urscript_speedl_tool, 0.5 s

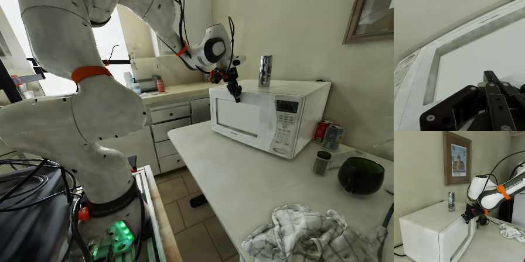R 195 202 782, 32 95 8, -21 -1 98, 0. Camera 469, -4 42 91, 100 9 0

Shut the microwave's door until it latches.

speedl(in_tool([0.100, -0.049, -0.036, 0.01, 0.00, 0.00]), a=5)
rq_move(139)
